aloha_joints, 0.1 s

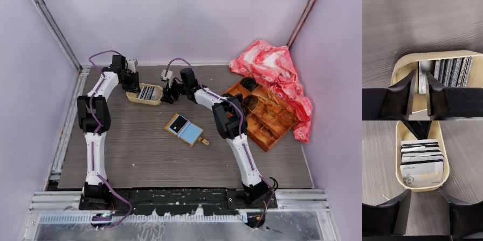R joints 27 144 110 2 -43 -23, 511 72 42, 24 89 -40, 96 -27 -1, 50. L joints -4 143 123 -41 17 -1, 557 214 25, 44 -32 -84, -20 -94 26, 19. Camera -158 -29 966, 49 1 -87, -1 -100 -2
[-0.077, 2.489, 2.141, -0.723, 0.292, -0.013, 0.21, 0.469, 2.513, 1.917, 0.027, -0.744, -0.400, 0.56]

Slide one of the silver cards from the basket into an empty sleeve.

[-0.068, 2.494, 2.148, -0.736, 0.278, -0.010, 0.22, 0.469, 2.513, 1.917, 0.027, -0.744, -0.400, 0.56]
